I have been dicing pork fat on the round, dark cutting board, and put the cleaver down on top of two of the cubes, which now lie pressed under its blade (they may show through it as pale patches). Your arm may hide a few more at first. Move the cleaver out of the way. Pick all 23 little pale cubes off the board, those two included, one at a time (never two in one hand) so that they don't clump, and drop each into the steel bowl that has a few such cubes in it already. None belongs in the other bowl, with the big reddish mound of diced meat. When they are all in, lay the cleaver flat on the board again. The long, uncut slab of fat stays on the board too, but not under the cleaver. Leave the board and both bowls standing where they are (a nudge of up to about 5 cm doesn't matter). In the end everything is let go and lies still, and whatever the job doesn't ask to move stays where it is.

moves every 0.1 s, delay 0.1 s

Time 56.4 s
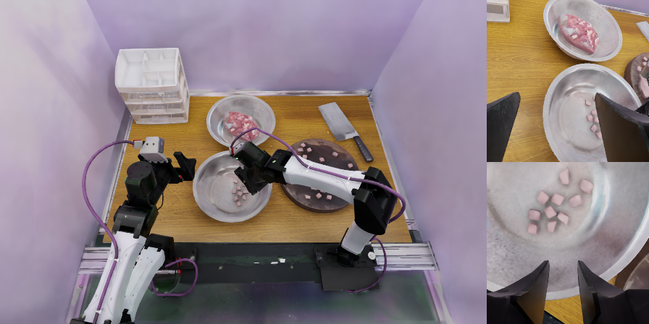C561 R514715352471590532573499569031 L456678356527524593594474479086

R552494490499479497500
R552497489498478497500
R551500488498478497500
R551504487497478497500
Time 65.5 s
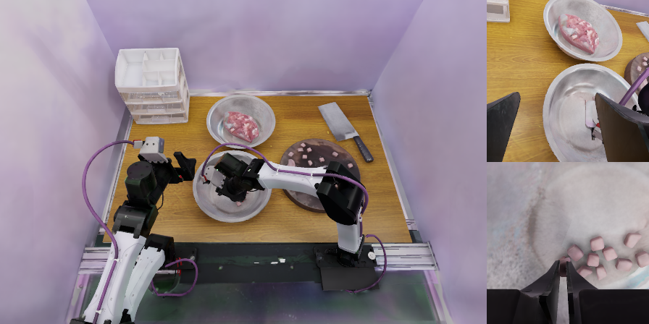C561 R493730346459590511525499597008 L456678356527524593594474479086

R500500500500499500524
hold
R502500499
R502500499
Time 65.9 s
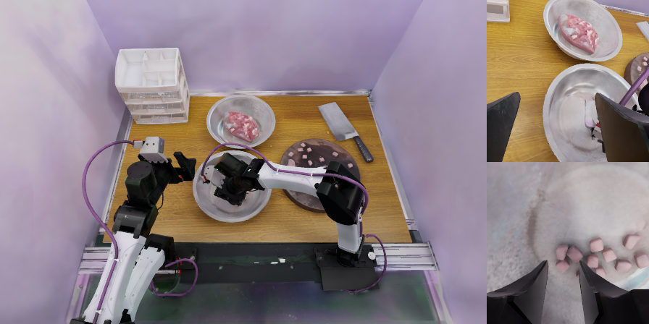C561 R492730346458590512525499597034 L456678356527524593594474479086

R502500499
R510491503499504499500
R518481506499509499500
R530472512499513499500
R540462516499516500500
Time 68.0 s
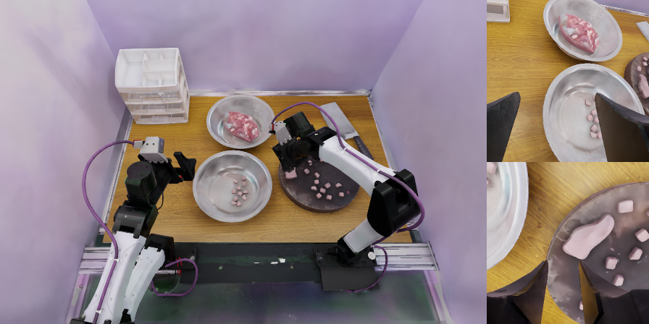C561 R546713372474591532579500562034 L456678356527524593594474479086

R548518508498516498500
R544520510499515499500
R532517506500511499500
R523519505500506499500
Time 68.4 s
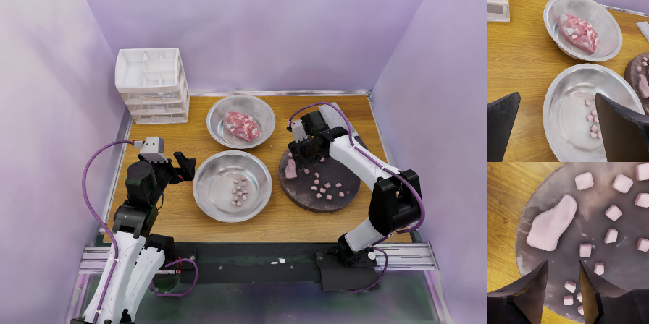C561 R560718375481592533587500549034 L456678356527524593594474479086

R516521503501503499500
R516525502
R516526501
R511523501
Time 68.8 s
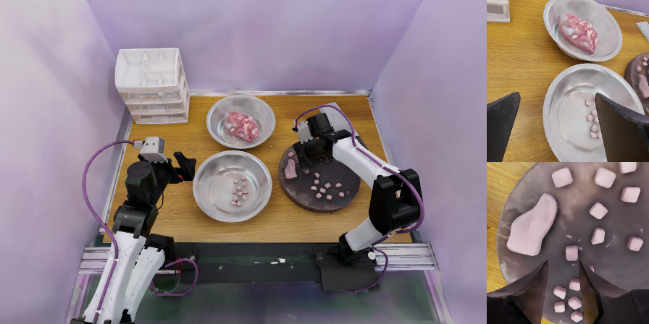C561 R565722377483592535589499545034 L456678356527524593594474479086

R508521500
R506519498
R506519497
R506519496
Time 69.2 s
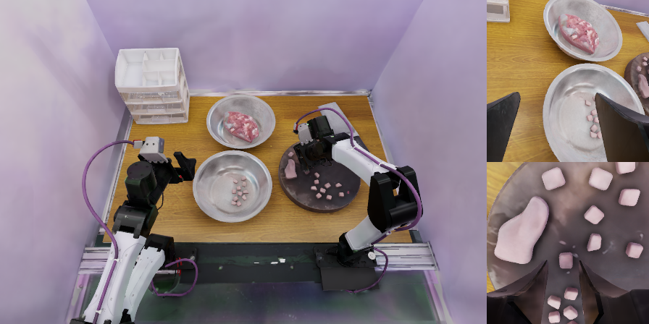C561 R566726378483592536589499545034 L456678356527524593594474479086

R506519496
R506517495
R506514495
R506511495
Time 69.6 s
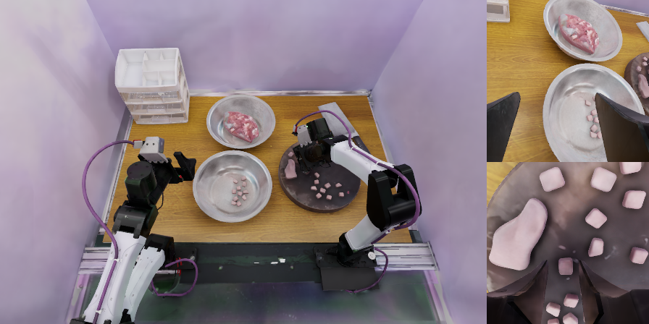C561 R566728378483592536589499545034 L456678356527524593594474479086

R506510495
R507510494
R506509494
R504505497
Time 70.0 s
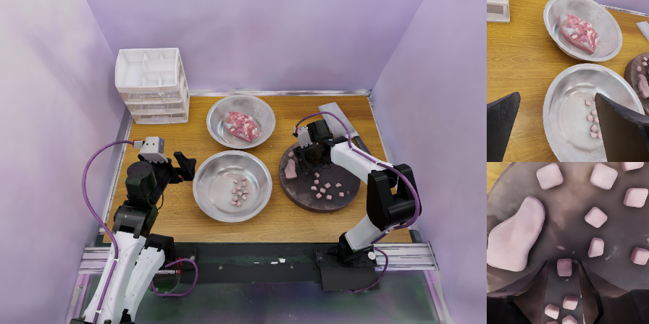C561 R567730377484592536589499545034 L456678356527524593594474479086

R501502499
hold
hold
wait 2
R500500499499500501467
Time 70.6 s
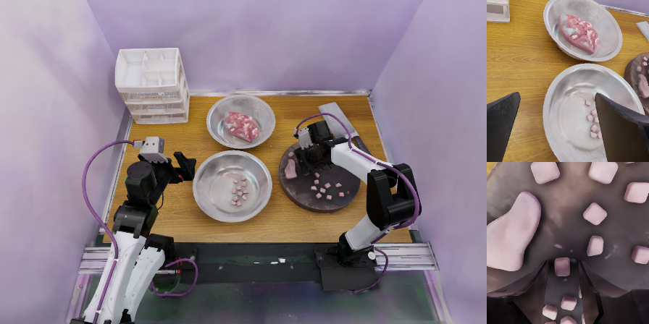C561 R567731377484592535589498545034 L456678356527524593594474479086

R500500499499500501466
R500500499499500501479
R499500499499500500492
R499500499500500500492
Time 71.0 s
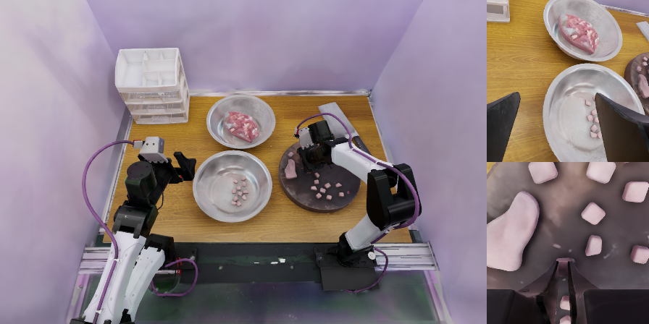C561 R568731377484592535589499545009 L456678356527524593594474479086

R499500499500500500492
R496491499
R494483498
R484472497
R475461497
R464456498503501501492
R461458497504502501492
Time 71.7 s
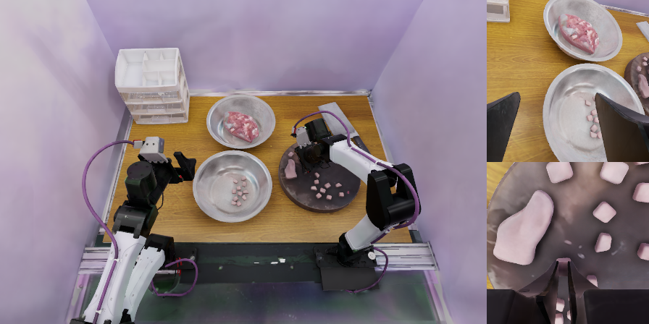C561 R563727376483593532588500547009 L456678356527524593594474479086

R463465494503504501492
R464470494503505500492
R463473495503505500492
R461477496503505500492
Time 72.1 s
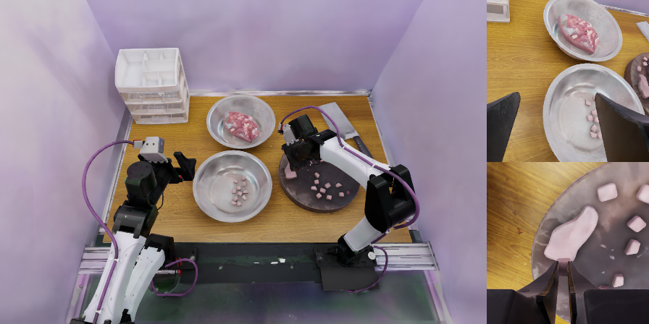C561 R550720374481592533587501549009 L456678356527524593594474479086

R460482497502506499492
R461487497502506499492
R461489497502506499492
R461490497503506499492
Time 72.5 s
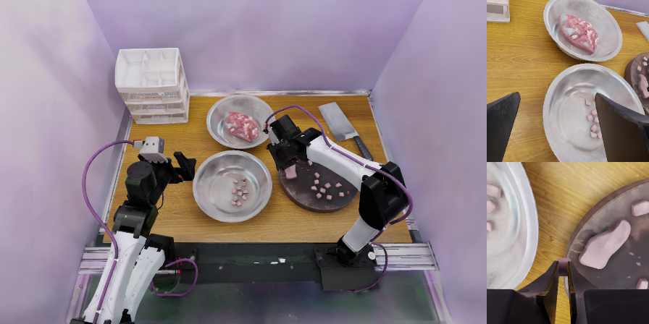C561 R537716371480592534587501549009 L456678356527524593594474479086

R460490498503506499492
R459492498503506499492
R459495498503506500492
R459497498504506500492
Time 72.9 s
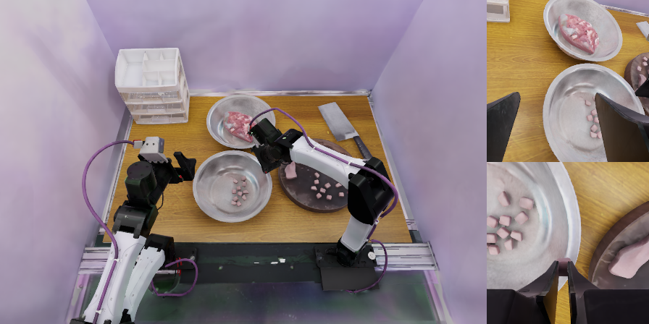C561 R526716369480592534587500549009 L456678356527524593594474479086

R460499497504506500492
R459500498504506500492
R460503499504506500492
R461506500505506500492
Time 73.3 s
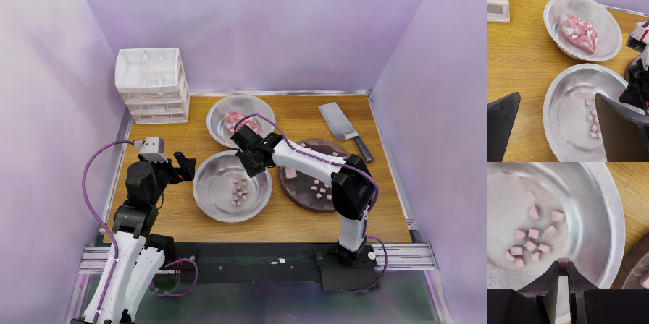C561 R511720367481592534587500549009 L456678356527524593594474479086

R474502501504505500492
R477503502505505501492
R477501504506505502492
R475501506506505503492
